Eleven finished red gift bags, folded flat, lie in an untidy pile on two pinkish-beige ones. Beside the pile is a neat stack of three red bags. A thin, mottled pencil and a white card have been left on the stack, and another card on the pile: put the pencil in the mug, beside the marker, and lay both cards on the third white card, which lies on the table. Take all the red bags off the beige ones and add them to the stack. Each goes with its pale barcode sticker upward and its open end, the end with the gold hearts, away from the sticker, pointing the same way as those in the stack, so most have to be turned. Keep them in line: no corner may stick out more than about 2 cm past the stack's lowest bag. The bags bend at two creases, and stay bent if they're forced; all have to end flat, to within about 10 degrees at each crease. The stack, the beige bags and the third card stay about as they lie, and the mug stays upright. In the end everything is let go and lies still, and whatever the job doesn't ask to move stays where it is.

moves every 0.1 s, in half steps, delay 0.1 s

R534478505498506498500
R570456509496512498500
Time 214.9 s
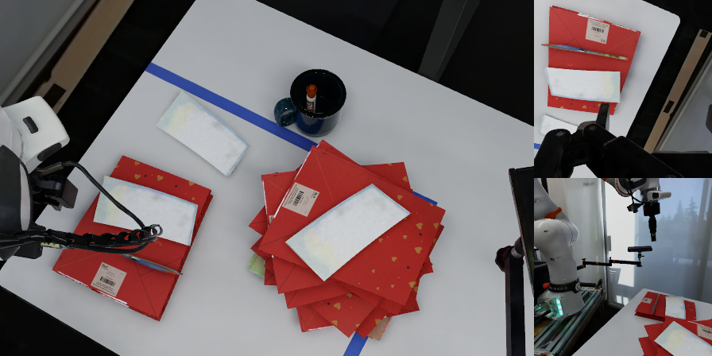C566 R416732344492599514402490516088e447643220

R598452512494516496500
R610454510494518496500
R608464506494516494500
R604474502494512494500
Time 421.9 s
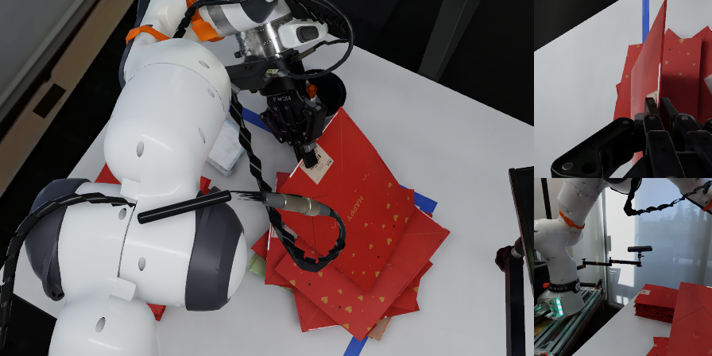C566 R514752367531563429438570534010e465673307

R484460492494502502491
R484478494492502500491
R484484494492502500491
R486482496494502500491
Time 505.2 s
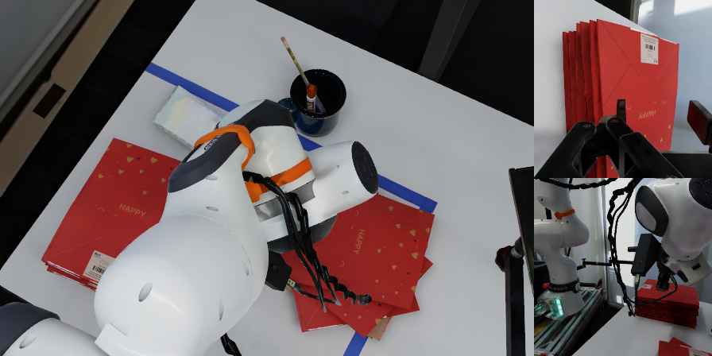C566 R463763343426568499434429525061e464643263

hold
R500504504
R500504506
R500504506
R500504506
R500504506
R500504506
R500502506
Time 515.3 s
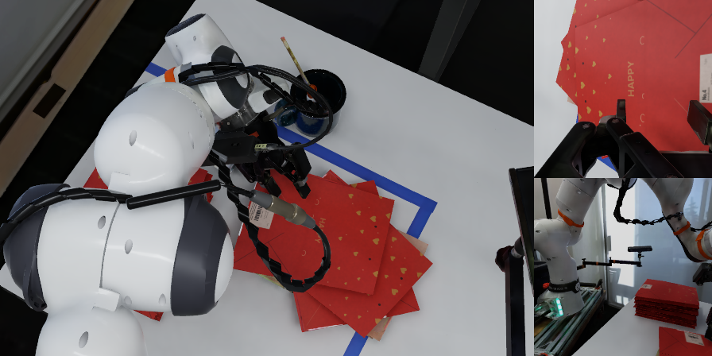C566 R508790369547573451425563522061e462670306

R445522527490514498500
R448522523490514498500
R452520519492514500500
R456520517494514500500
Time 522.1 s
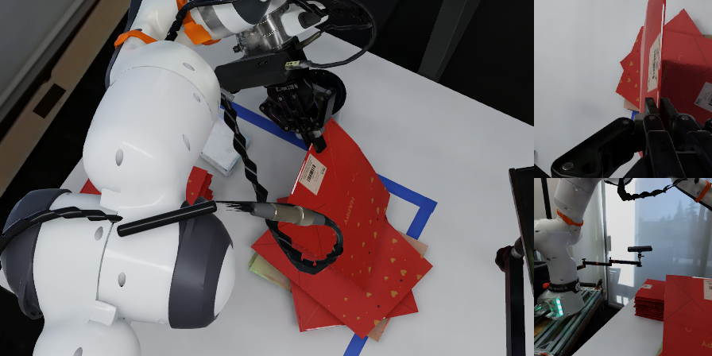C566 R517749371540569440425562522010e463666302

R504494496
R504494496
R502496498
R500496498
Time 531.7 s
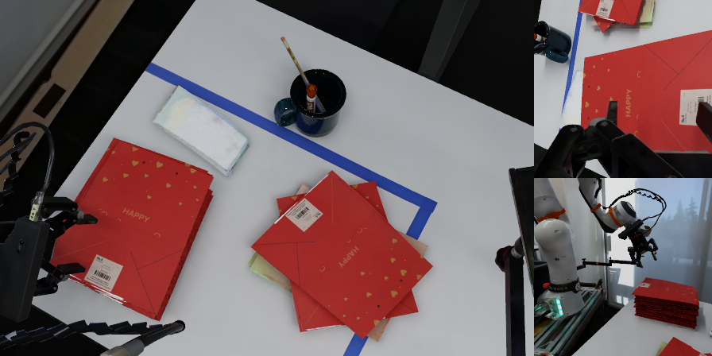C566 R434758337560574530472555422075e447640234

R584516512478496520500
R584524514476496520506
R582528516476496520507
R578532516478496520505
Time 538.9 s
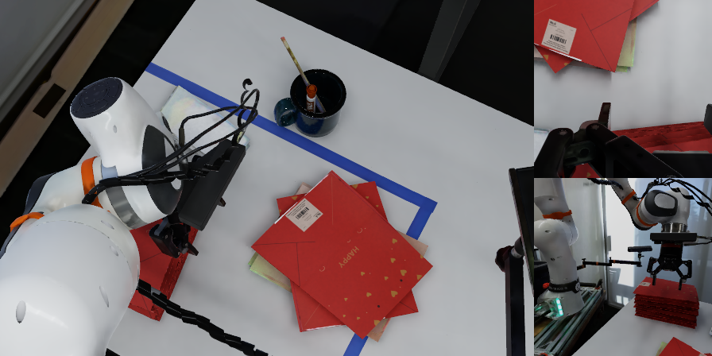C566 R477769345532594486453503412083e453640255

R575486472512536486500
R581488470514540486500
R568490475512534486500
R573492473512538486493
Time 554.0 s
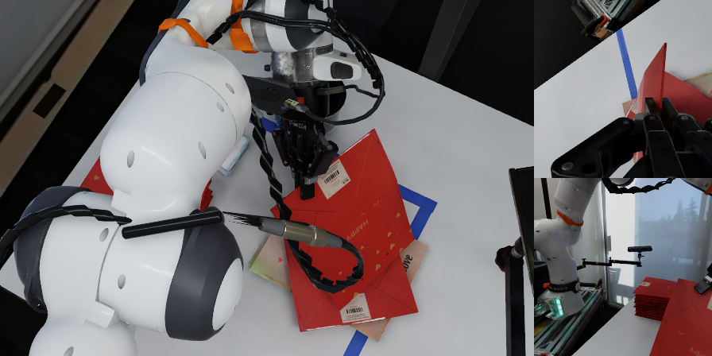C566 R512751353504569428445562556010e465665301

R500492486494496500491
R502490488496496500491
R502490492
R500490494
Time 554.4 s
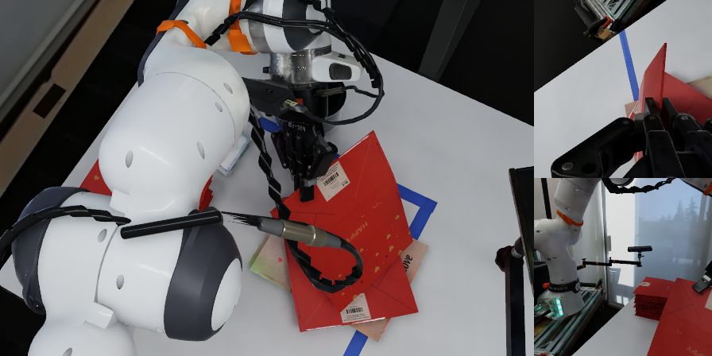C566 R512751352505567426444563554010e465665300

R500492496
R500494496
R500496498
hold
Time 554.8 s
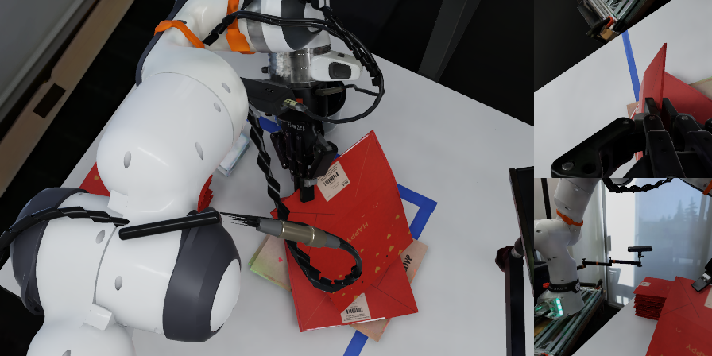C566 R512750351505567426444563553010e465665300

hold
hold
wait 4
R498478502500484500491
R494456500498468500491
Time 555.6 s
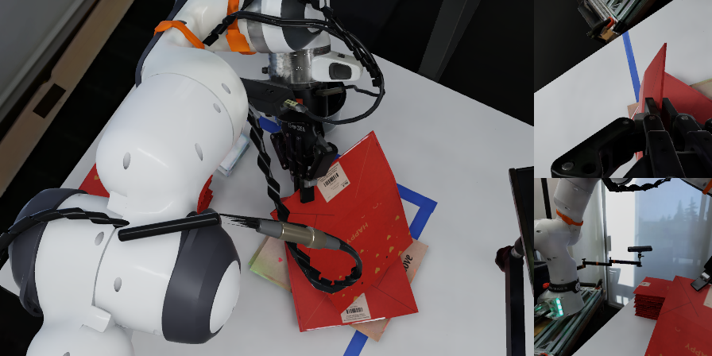C566 R512750351506567426443563553010e464664299

R480440498498456498491
R464432497500450498491
R450438493500448498491
R446448489502446500491
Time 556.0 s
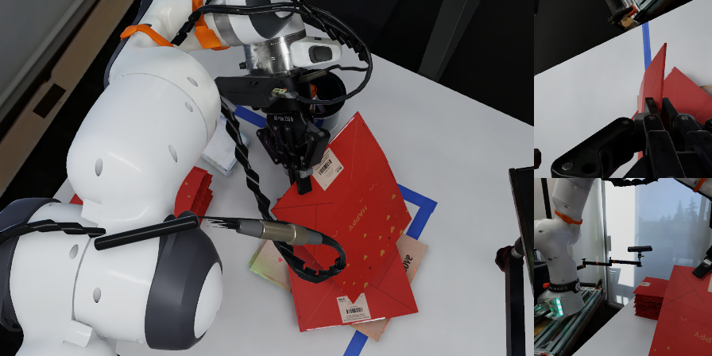C566 R509741351521565427435565539010e460659295

R442460485502444500491
R442468483502444500491
R438474481504444500491
R436478483504444500491
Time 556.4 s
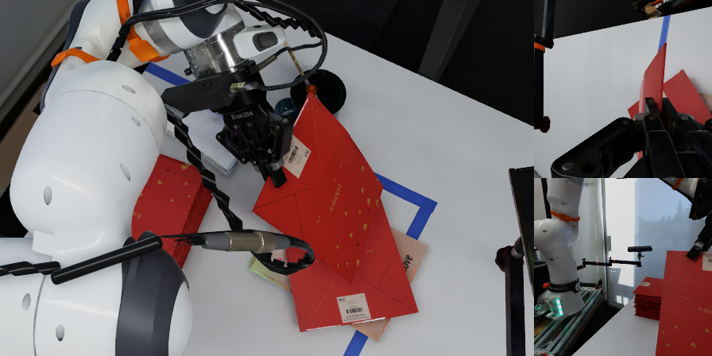C566 R500734350541564434427566519010e454651285

R436482483504444500491
R436482483504444498491
R436486485504444498491
R434488485504444498491
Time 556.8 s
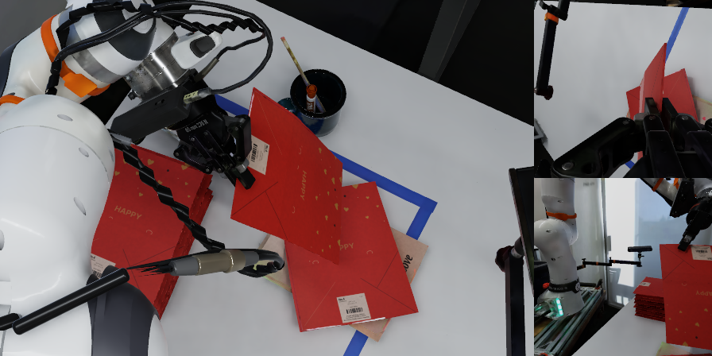C566 R490731348557563448425566498010e450645273

R434490487504444500491
R434490489504446500491
R434490489506446500491
R434490491506444500491
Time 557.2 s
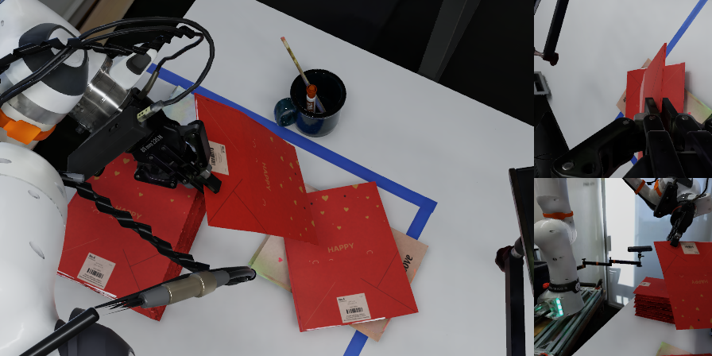C566 R477730346571562467430567476010e448641260

R432492491506444500491
R430492491506444500491
R430494491506444500491
R430494493506444500491
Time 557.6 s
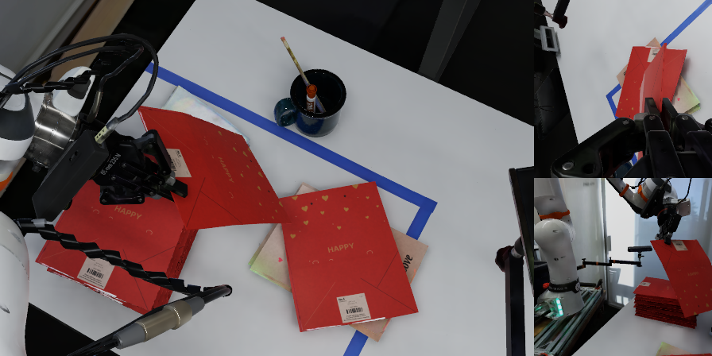C566 R468730344578561485439568460010e448640250

R430496493506444500491
R430496495506444500491
R450494497504460500491
R454492499504464500491
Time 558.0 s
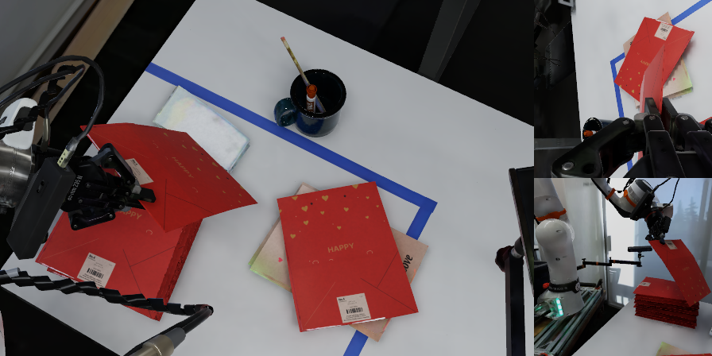C566 R457731343579561507452569446010e450639239

R458494503504466502491
R456494505506466502491
R466492505506474502491
R470492505506478502491
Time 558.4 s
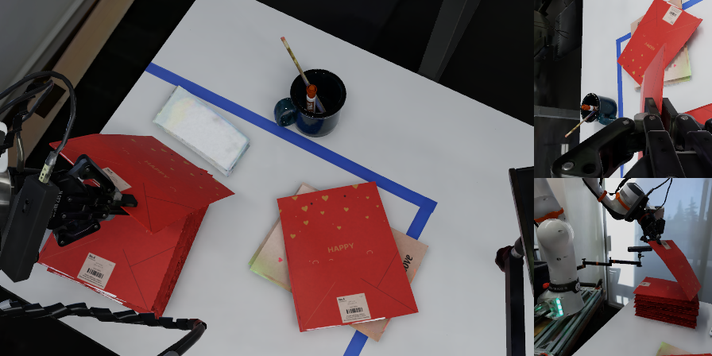C566 R451732341577560520462569439010e451640233

R472494507504480502491
R472496509504480502491
R472496509504482502491
R474494509504482502491
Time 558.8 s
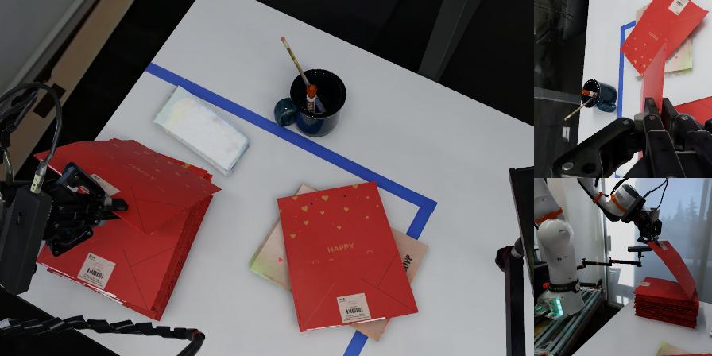C566 R448733341575560527468569436010e453640229

R474494509504482502491
R476492510506484502491
R480490510506488502491
R484486510504492502491
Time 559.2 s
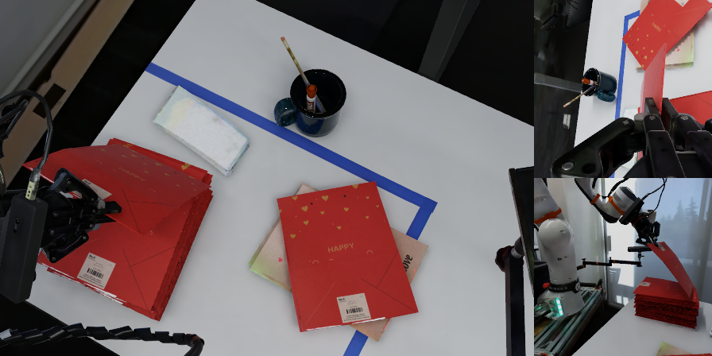C566 R446735340574560532473570434010e454641228

R488484510504494504491
R488484512504496504491
R488484512504496504491
R490486512
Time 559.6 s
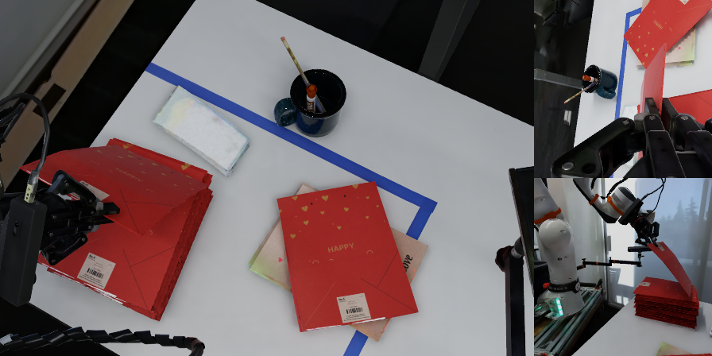C566 R445735340573560534474570433010e454641227

R492486512
R494490510
R496492508
R498496506
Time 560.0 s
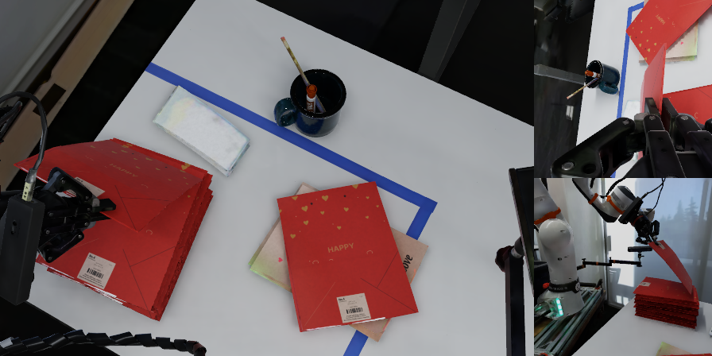C566 R444733341571560536474570434010e455641225

R500498504
hold
hold
hold
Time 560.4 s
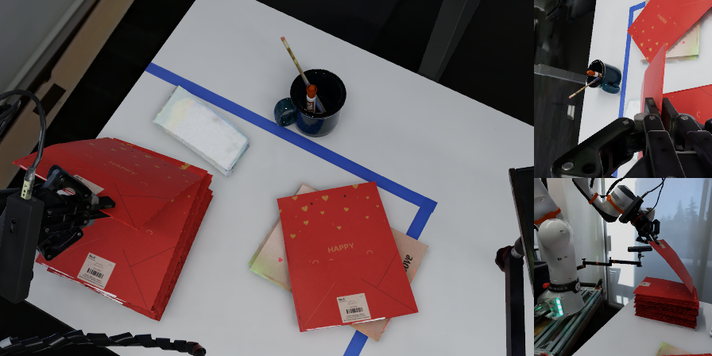C566 R444732341571560536474571434010e454641225

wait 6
R500510502
R498514502
R498542496
R496568492
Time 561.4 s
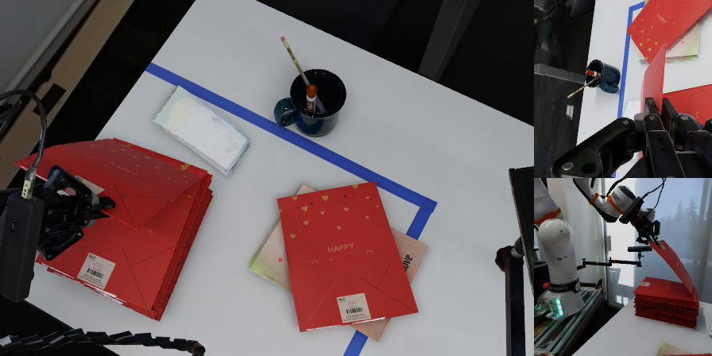C566 R444734342571560536474570434010e454641226

R498564490
R493568474
R489568458506504500491
R489558456506504500491
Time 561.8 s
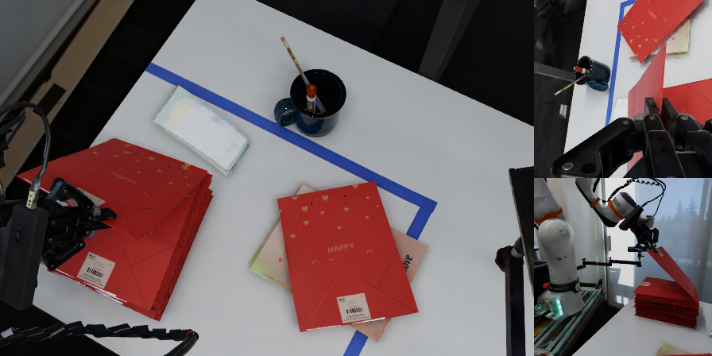C566 R443742340571561535474569432010e452640230

R487564450506504502491
R485572446506504502491
R485564450506504504491
R485574448506504504516
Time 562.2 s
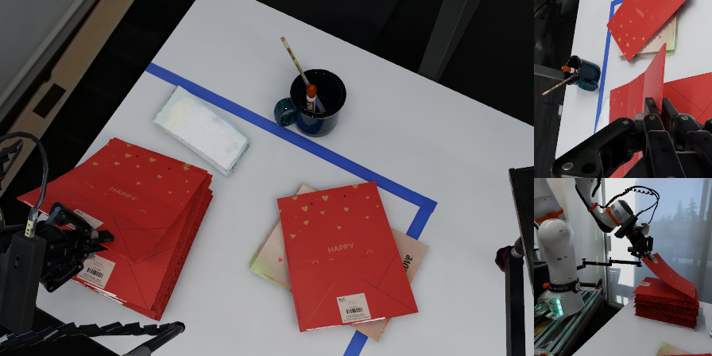C566 R440751335572560535474569433010e450640233

R485580450506504504516
R489564460504504502515
R500570476504500502513
R510578492506496504506
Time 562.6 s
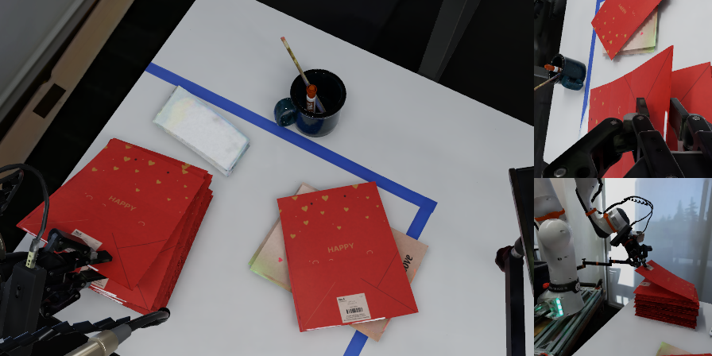C566 R438761329571561535473569433027e447640237

R514570498506496504500
R526568507506494504505
R530562519504492504505
R528542519504496504511
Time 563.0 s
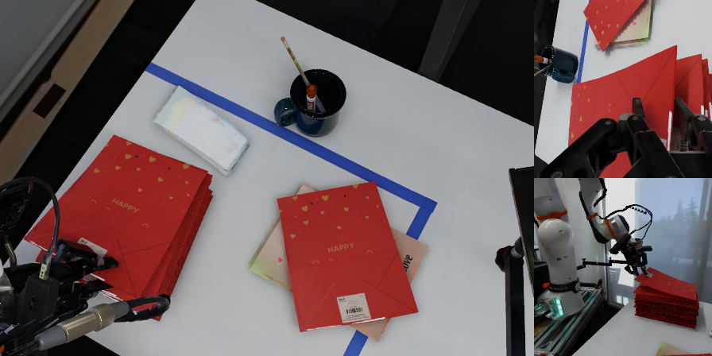C566 R439771330569561539476570432035e444640244

R522526512504500502506
R510510498504502502516
R502500492506502502512
R494494480506502502514
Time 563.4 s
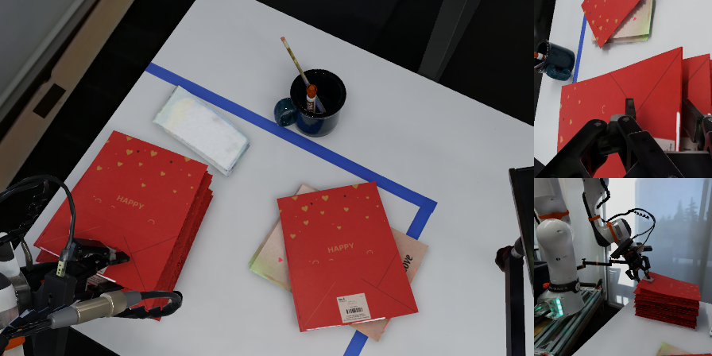C566 R442775332568562539477569431051e443640248

R489490466506502502505
R485470454506502502505
R485448444506502502500
R493406448508502500500
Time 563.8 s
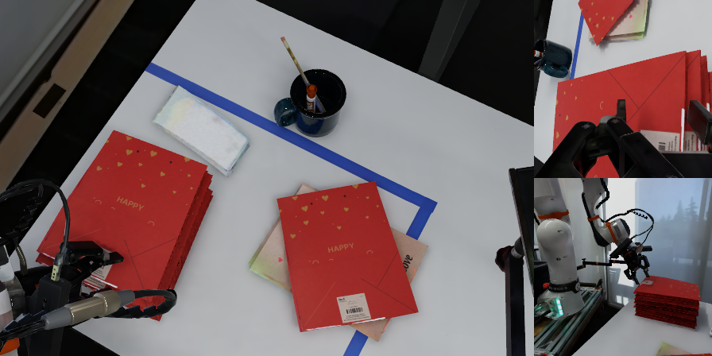C566 R439775329567563539476568431061e444640246

R501370454506502498500
R509388464506502498500
R515422470506500500500
R519460472
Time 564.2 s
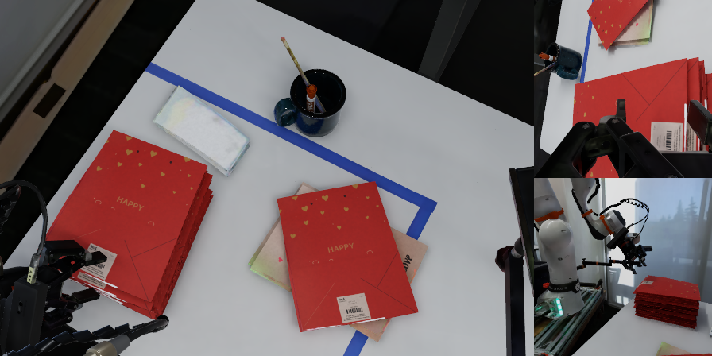C566 R436762326567562540476570432061e449640233

R521484472
R517492474
R514494478
R512492482
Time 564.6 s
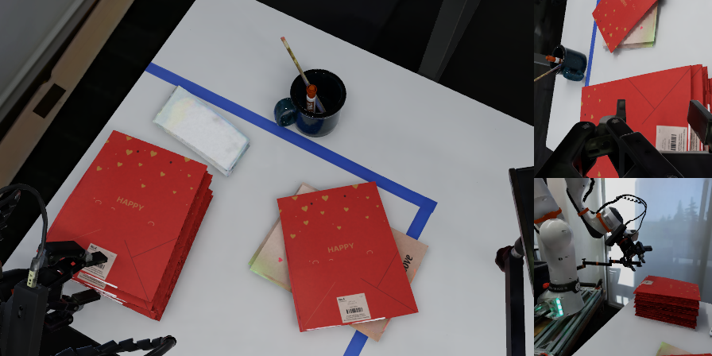C566 R438759325567562541476570433061e452641227

R508492490
R506494494
R502496500
hold
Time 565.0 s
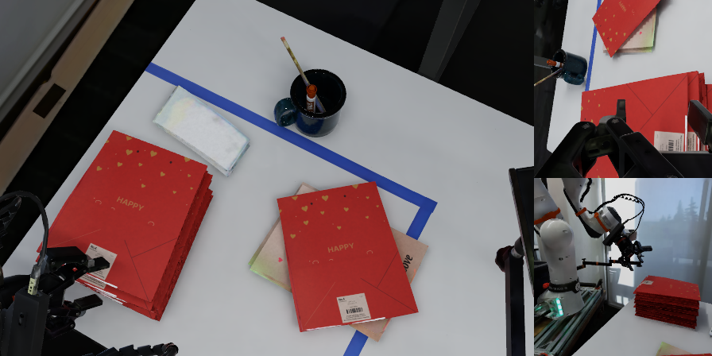C566 R439758323568561541476571434061e453642224

hold
hold
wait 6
R522490516504514500500
R547476527506526500500
